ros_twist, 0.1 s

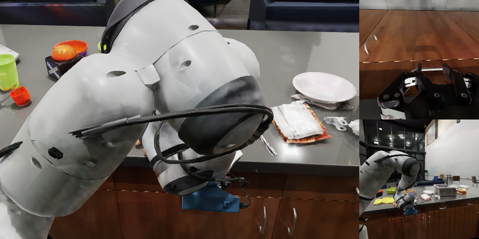R 502 55 -77, 29 34 -89, -64 77 9, 51. Camera -80 -388 688, 61 54 -58, 67 -74 0

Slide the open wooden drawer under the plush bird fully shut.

twist: {linear: {x: -0.040, y: -0.032, z: 0.066}, angular: {x: 0.01, y: -0.02, z: -0.02}}
gripper: {position: 0.088}
